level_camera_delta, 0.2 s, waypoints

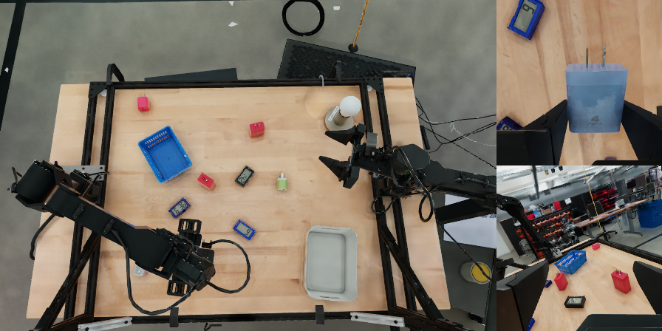R 207 784 263, -95 -1 32, 30 32 90, 80. L -136 882 -16, 19 98 -7, -11 -5 -99, 45. Camera 996, 1 97 26, 100 -1 0

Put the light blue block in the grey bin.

R500500500 L524457520495494484455
